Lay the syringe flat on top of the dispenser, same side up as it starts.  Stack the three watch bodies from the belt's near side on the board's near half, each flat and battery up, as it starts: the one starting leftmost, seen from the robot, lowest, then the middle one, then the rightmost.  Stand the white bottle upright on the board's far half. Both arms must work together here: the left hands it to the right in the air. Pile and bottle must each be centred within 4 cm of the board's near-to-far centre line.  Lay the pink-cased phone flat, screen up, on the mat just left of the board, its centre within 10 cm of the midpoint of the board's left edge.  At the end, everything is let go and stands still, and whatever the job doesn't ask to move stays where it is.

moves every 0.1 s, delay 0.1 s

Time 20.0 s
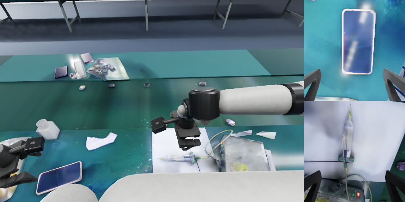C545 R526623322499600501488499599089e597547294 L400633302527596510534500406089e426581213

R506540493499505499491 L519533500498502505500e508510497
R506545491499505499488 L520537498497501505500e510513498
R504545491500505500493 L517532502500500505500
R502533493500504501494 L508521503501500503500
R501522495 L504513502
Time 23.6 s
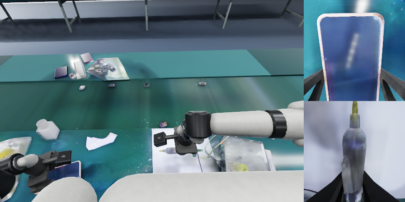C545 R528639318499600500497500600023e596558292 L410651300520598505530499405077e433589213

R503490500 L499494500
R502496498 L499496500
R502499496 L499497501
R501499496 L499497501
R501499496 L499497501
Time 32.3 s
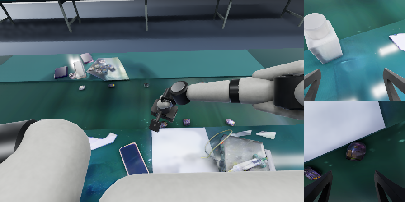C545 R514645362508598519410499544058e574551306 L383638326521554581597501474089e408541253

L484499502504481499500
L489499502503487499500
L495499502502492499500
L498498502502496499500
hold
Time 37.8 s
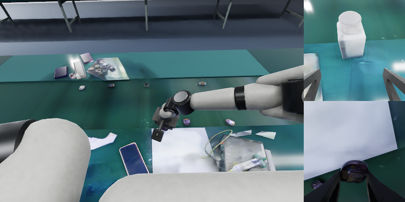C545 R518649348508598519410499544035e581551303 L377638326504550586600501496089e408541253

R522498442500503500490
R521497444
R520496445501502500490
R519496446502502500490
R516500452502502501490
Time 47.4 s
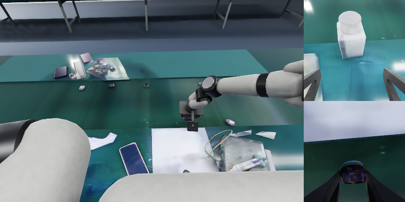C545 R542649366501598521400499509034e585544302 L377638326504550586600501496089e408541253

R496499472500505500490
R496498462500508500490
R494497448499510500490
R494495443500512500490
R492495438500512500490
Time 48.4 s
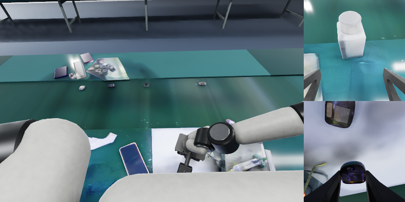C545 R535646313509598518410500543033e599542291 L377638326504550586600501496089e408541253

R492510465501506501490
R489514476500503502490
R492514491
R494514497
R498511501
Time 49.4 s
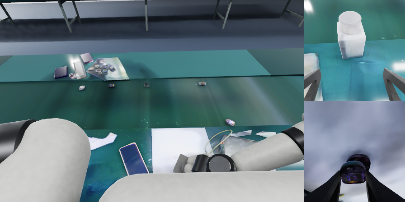C545 R533653301510598517413501550033e598550290 L377638326504550586600501495089e408541253

R496501503
R499501501
R501501500500500499518
R501501500500500499518
R501501501500500500517
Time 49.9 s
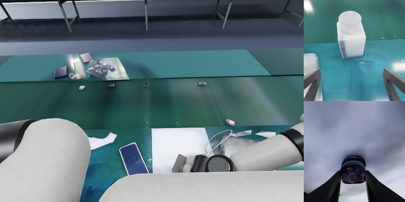C545 R532653302510598518413500549047e598551290 L377638326504550586600501495089e408541253

hold
hold
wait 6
R500495500
R500490500
R504482505500504500500
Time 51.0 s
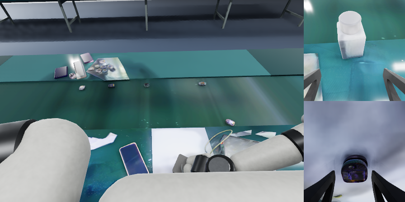C545 R533653302510598518413499550050e599550289 L377638326504550586600501495089e408541253

R508475511499507500500
R519474523498515500500
R527476531498520501500
R533481536497524501500
R535485537496526502500
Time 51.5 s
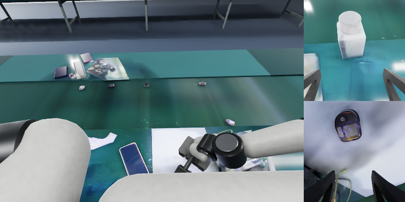C545 R542641315512598513430499571050e604543286 L377638326504550586600501495089e408541253

R535486540497528503500
R536490536496528503500
R537491536497528503500
R536489537497528503500
R537492535497528503505
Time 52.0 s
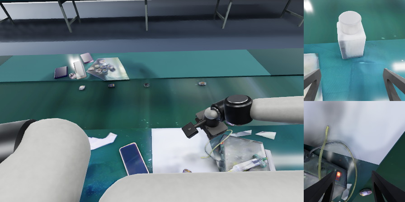C545 R560632341509600505476497597051e609541283 L377638326504550586600501495089e408541253

R537495535497527503505
R540506529497527503500
R541513526498527504500
R541524521499527505500
R543528520500527505500
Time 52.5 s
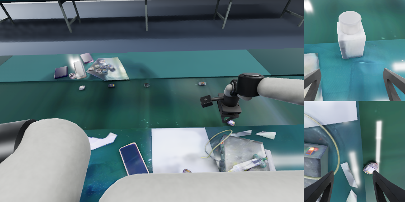C545 R582634357505600501520498598054e609545284 L377638326504550586600501495089e408541253

R539529515499524504500
R532526513499521504500
R517518510500514504500
R508511507500509503500
R498506503500504502500
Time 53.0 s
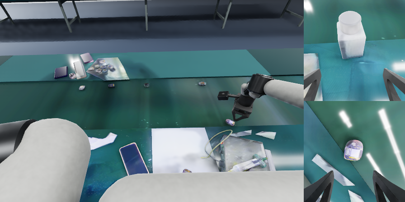C545 R600644363501600501551499586054e607554286 L377638326504550586600501495089e408541253

R494503502
R492501501
R493501501
R493501501
R493501501
R495500501
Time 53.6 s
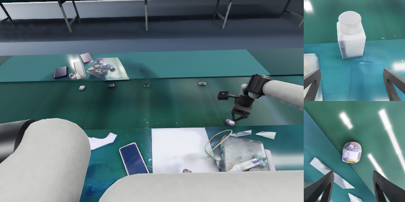C545 R599645364500600501551499586054e606555286 L377638326504550586600501495089e408541253

R498500500
hold
hold
R499503500500502500500 L501504505500498500500
R499505501500504500500 L502509510500496500500
R497512501500506501500 L503517520500493500500
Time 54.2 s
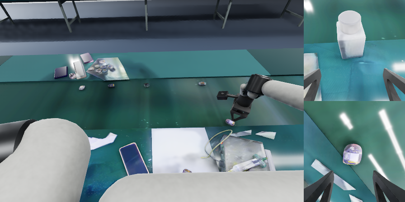C545 R598645364500600501554499584054e605556287 L378640327502550586600500498089e408544253

R498518500499508500500 L502519530500491500500
R497523498499508500500 L501518536500492500500
R495524499500507500500 L501518538500493500500
R497519500500504500500 L499512533501496500500
R499515499 L500508527
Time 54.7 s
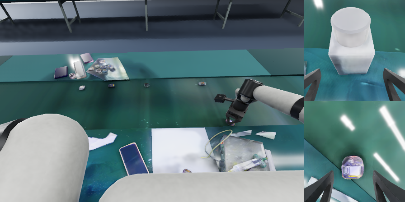C545 R597655364499600501564500577054e602562289 L379648343492550586600500509089e410556255

R501509500 L499505517
R502505501 L500502513
R501503501 L500501507
R501503501 L501502503
R501503501 L500502500500500500494
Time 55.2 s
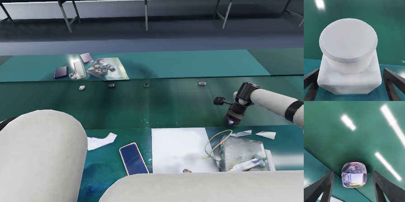C545 R597657364500600501564500577054e600564289 L378650348491550586599500510089e412562257

R502503501 L500502500500500500494
R502501500500500500491 L499501501500500500488
R502501500500500500491 L499500501500500501492
R502501500500500500495
hold
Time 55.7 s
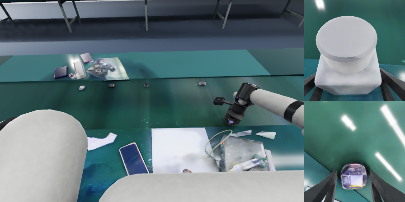C545 R597658364499600501565500576045e600565289 L378650348491550586600500510075e412562257

hold
hold
R501501500500500499460 L499499500500500500460
R501501500500500499460 L500500500500500500460
R499500500500500500468 L499500500499500500460
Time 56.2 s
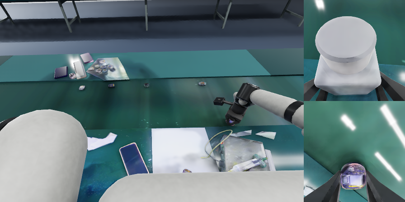C545 R598658364500600501564500577033e600565289 L378650349491550586600500510054e412562257

R499500500500500500468 L500500500500500500460
R499500500500500500468 L500501499499500500460
L500500500500500500460
R499495500 L500495500
R499490500 L500490499
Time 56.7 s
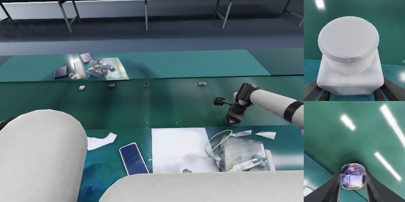C545 R598658364500600501564499577033e600564289 L378650349491550586600500510053e412561257

R499483500 L499481500
R503479500 L496474501
R504479502 L496475502
R503483501 L495478503
R501491498 L496488501
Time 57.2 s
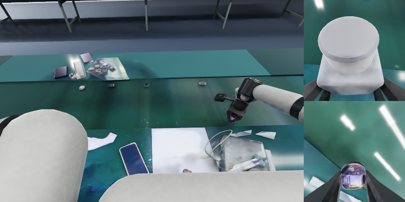C545 R597650365500600501564499577033e602561289 L378641349492551586600500509053e410554257

R501496498 L498495501
R502498498 L499498501
R501498498 L499498501
R501498498 L499498501
R501498499 L499498501
L499498501
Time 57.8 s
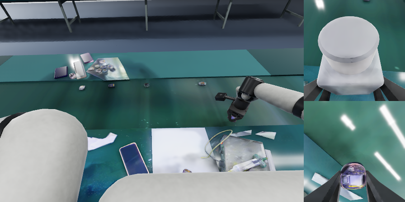C545 R597650364500600501564499577033e603560288 L378641348491551586600501510053e409552256

L500498501
L500498501
hold
L499498500
hold
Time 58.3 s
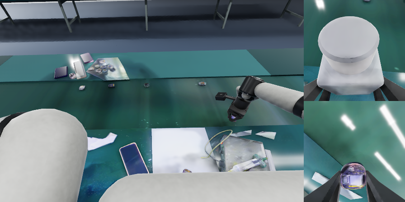C545 R597649365500600501564500577033e603560288 L378640349491550586599501510053e409552256

hold
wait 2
R493500498500498500490 L505500500500502500490
R486500497500496500490 L510500499500504500490
R467498495500492500490 L521500498500508500490
R455497493501490500490 L531500497500512500490
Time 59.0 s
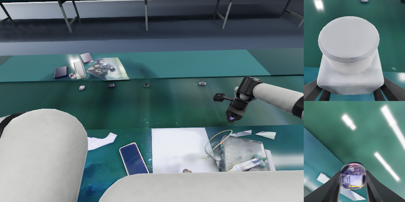C545 R592650362500600499560501580033e603560288 L381640349494550587600501506053e409551256

R441495492502486501490 L544500495499517499490
R436495490501485501490 L551501492499520499490
R436494482501483500490 L555500492499522500490
R440493478502482500490 L556500492499522500490
R452493465502482500490 L558500492500523499490
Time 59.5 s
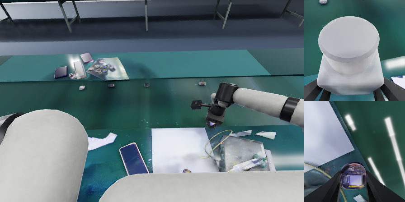C545 R562648351499600498537502593033e602560288 L406639346522551583596501474053e409547255

R460493457502483500490 L558498493500523499490
R467494448502483500490 L557499493500522499490
R474494447502483499490 L558499492499522500490
R472494445502483500490 L557500491499522500490
R470493448503483500490 L560500492499523499490
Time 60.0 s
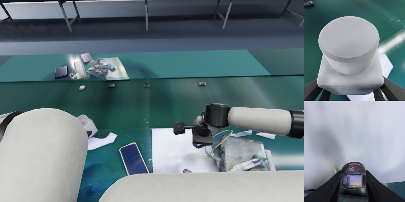C545 R544646323499600498506502600033e604558285 L434638343552550569579502439053e409547256

R471495452502484500490 L559501492499522499490
R471498456502485500490 L560500492499522499490
R475504471503488501490 L558499492499522499490
R478510480502491502490 L556499492499522499490
R488513494503496502490 L548499494500518499490
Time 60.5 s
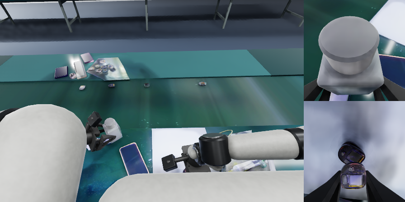C545 R533647301500600499483502599033e602559285 L462639338574551544551500414053e410551258

R493515499502498501490 L540498497500515499490
R497511501e495503503 L527499498500510500490
R495506502e496500504 L518499499500507500490
R495502502 L509500499500504500490
R496501504 L504500499
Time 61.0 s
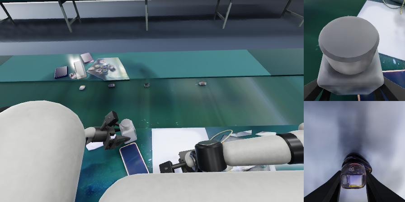C545 R533652300501600499483501598033e600562285 L474638338580550533538500407053e411555259

R496500503
R496501503
R496501503 L502501499
R496501503
R497500502501500501518
R499500502501500501518
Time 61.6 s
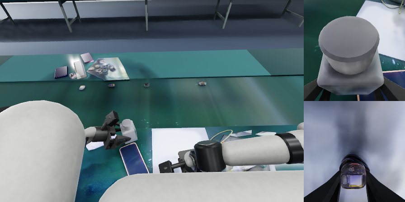C545 R532652301500600500482500598033e600562285 L474638338580550532537500407053e411556260

R499500501500500500517
hold
hold
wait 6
R501496500 L502500500
R501491500 L504500500500501500490
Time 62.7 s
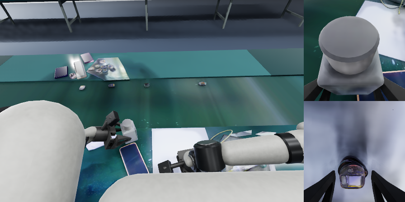C545 R531652301500600500482500598049e601561285 L475638338580550532537500407053e411556260

R500483503500501503500 L508500499500503500490
R498476506499501507500 L511499498500505500490
R499474516498502512509 L516498499500506500490
R499474522497503516509 L520497500500507500490
R499477528497505520513 L525497499500509499490
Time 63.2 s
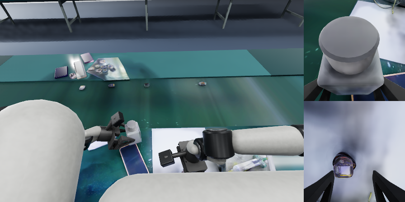C545 R529640309483599499484498599057e606555282 L481638336583551524528499404053e413559261

R497482526495506523509 L528497498501511499490
R497485525495505524514e516487484 L529498498501511500490
R496486526496505525510e511490489 L528498499500510500490
R499485532498507524514 L525498498500509500490
R497482536499507524509 L522499498500508500490
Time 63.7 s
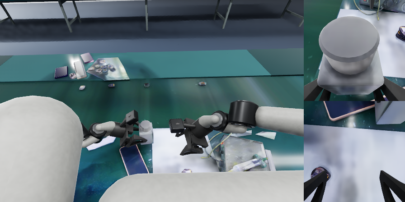C545 R524627327437578498494498600079e614551275 L496636335586550507508500400053e416565265

R496488525498505521511 L516500499500507500490
R496491520498504518507 L513500499500505500490
R496493513498502513506 L509501499500503500490
R496496508499501509500 L506502498
R496498502499500505500 L503502498
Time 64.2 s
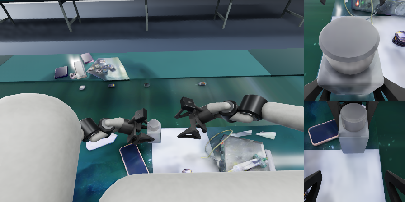C545 R523623336421561500499499600088e614554274 L501636335587550502502501400053e418567267

R498499499 L500502498
hold
L499502499
L498503499
L498503499
L499501500
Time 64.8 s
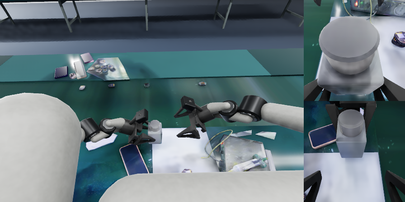C545 R522623336420560500499500600088e614555274 L502636335587550502502500400053e418568267

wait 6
R495502500500500499500
R490504499500500497500
R479506499501501494500
R470507498501500492500
R462504499502499493500
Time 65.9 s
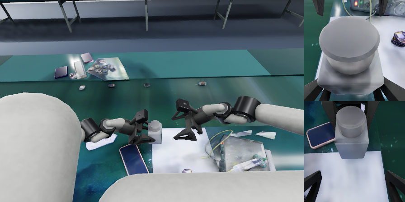C545 R516627335425566500501502600088e611558277 L502636335587550501502500400053e418567267

R462505502502500494500
R469504501501500497500
R476503501
R488504504
R494505502
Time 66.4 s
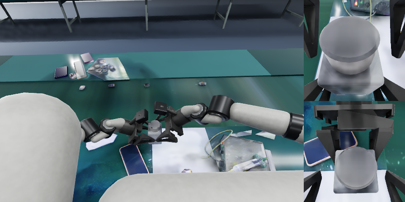C545 R503628334428569500500501600088e604565283 L502636335587550502502500400053e418567267

R497502502501500498460
R500502501501500498460
R501502502502500499460
R500501501501500499460
R501502501501500499460
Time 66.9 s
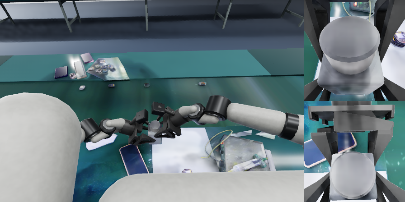C545 R502629335428570500501500600053e603565283 L502636335587550501501500400053e418567267

R500501501501500499460
R500501500501500499460
hold
hold
hold
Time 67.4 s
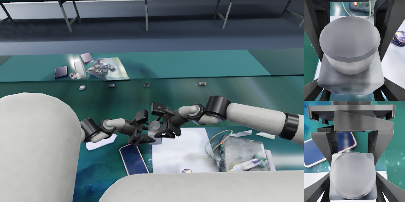C545 R502629334429570501500500600052e603565283 L502637335587550501501500400053e418567267

hold
L500500500500501500538
L500500500500501500538
L500500500500501500533
L501500499500501500512
hold
